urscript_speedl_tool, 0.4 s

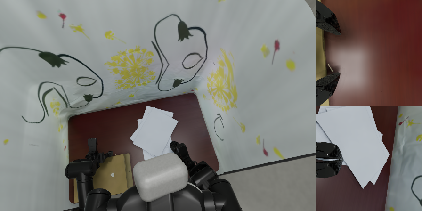R 80 1226 276, -34 63 70, 89 -1 45, 0. L -385 1278 222, -3 92 40, 99 -2 10, 86. Camera 1301, -1 91 41, 100 1 0

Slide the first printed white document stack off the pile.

speedl(in_tool([0.115, -0.066, 0.210, -0.26, 0.13, 0.21]), a=5) # right
rq_move(255) # right
speedl(in_tool([0.106, 0.200, -0.004, -0.53, 0.30, 0.86]), a=5) # left
rq_move(178) # left
